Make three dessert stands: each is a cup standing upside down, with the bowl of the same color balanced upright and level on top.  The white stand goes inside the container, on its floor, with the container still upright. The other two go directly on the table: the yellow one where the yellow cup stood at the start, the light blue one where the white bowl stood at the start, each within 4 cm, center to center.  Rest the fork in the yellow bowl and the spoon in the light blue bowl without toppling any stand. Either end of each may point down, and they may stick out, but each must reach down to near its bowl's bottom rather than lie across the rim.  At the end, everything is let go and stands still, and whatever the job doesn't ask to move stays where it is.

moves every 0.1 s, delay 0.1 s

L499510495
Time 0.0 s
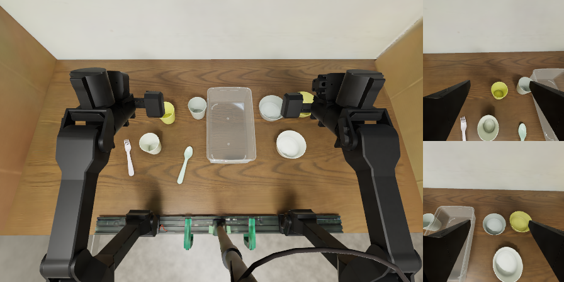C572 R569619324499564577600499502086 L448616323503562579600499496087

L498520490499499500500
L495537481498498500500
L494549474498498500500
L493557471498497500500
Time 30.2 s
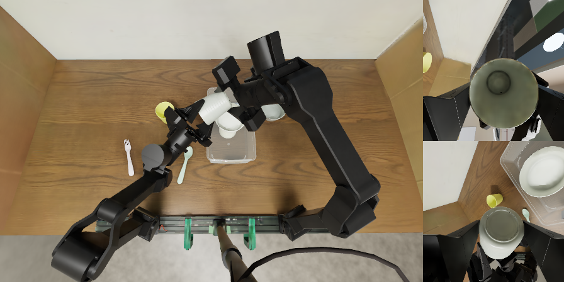C572 R507617318444577532555563445058 L499619313567471569457410505068

R500501500500500499490
R500501500500500499491
hold
hold
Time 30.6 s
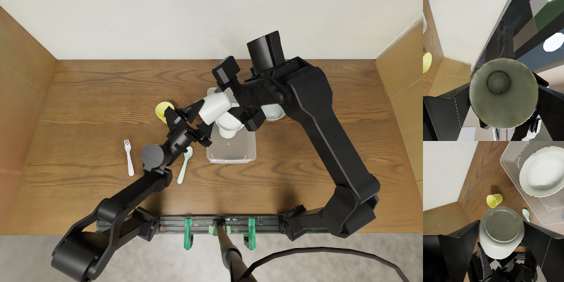C572 R507617318444577532555563445057 L499619313567471568457410505068

hold
hold
L500499500500500500519
L500500500500499500519
L500500501500500500514
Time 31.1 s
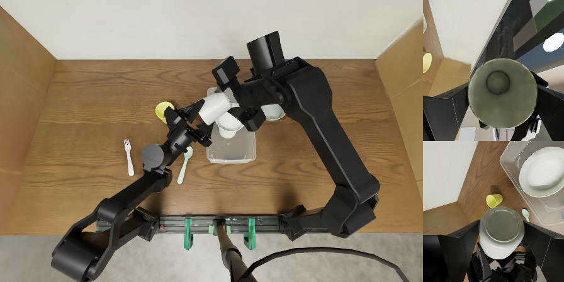C572 R507617318445577532555563445057 L499619313567471569457410505080

hold
hold
hold
hold
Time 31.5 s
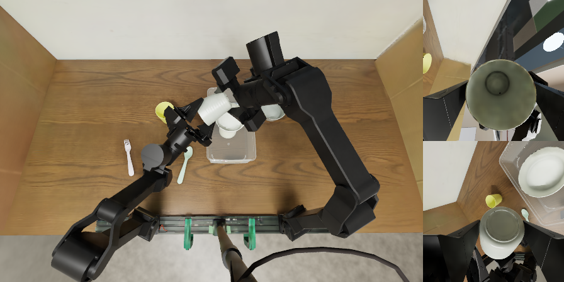C572 R507617318445577532555562445057 L499619314567471569457410504086

hold
R504498502 L495503494
R507496504 L490505489
R518502504504499498490 L481510486500496505500
R527507504507498497490 L475513486501492510500
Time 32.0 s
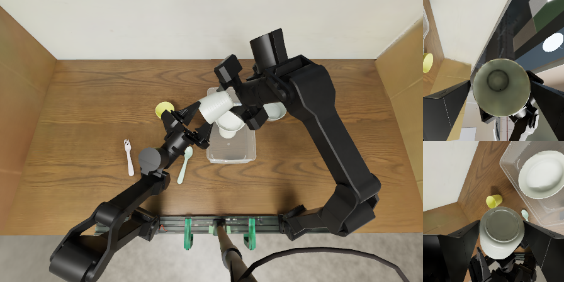C572 R510617319445577533556563446057 L495620310566472569458409504086

R539521500513497492490 L472517496501486521500
R547532496519496487490 L472517505502482529500
R551541493521495483490 L472516510502482535500
R553543492521496482490 L472517512500483538500
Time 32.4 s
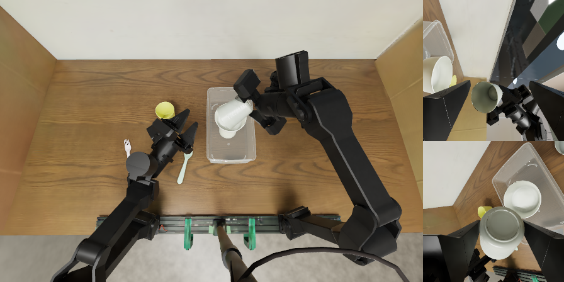C572 R525625318453576545566564461057 L486627310559490580487401497086

R555543492519497480490 L472515512499487539500
R555542492518498478490 L472517512497489540500
R555542491516499477490 L472516513496493541500
R555543491515500476490 L473516512494495542500
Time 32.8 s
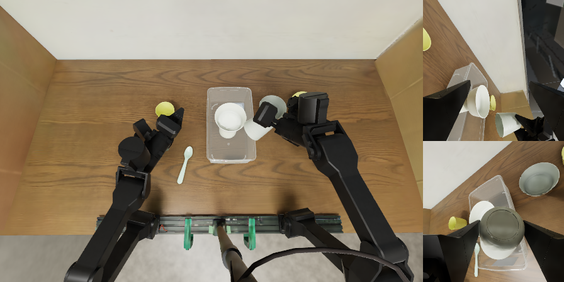C572 R550644314474571565586548482057 L473634315540523589548412501086

R554543491513501475490 L472516512491499541500
R554543491511503474490 L473516512490502541500
R551543492508503474490 L472517512488505540500
R548543493506503475490 L474516511487508539500
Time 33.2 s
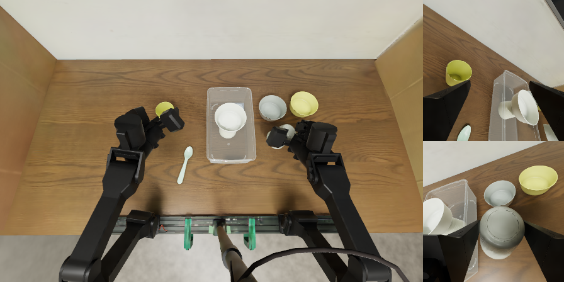C572 R572661310499565576597518486057 L462640320522552583588453507086

R535538495504503482490 L474515510485511535500
R522536496502502488490 L477514509485512532500
R509527498501501495490 L482510507489509522500
R503520499 L489507505492507514500
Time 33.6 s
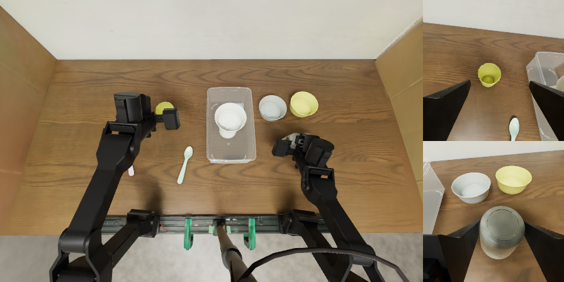C572 R582675308513561578599499484057 L453646323506573569600495496086

R500512500 L495503502496503506500
R500507500
R500503499499500500517
R500502499499500500517
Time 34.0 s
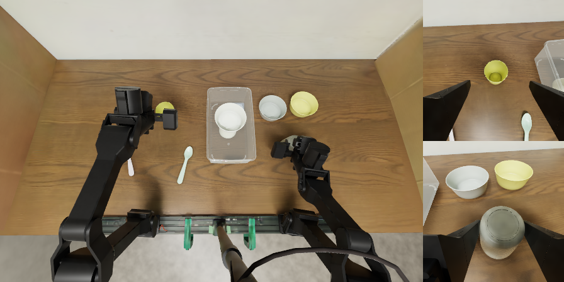C572 R582678308513561578599499484060 L452647324505575566600499493086

R500501499500500500512
R500500501
hold
hold
